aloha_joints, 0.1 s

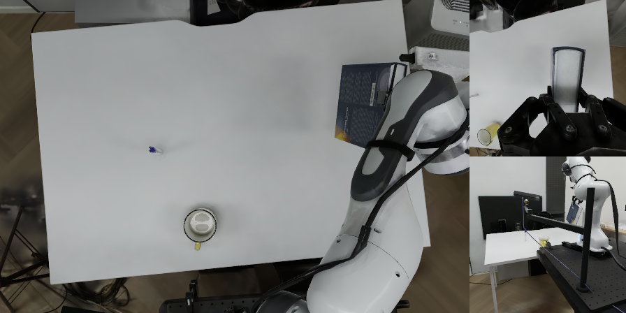R joints 8 42 -50 -87 55 114 131, 670 -303 340, 28 18 -94, -9 -97 -21, 45. Camera 527 79 1237, 4 -1 -100, -9 -100 1
[0.136, 0.738, -0.865, -1.512, 0.967, 1.995, 2.284, 0.54]

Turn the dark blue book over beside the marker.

[0.280, 0.615, -0.902, -1.600, 0.840, 1.997, 2.137, 0.06]
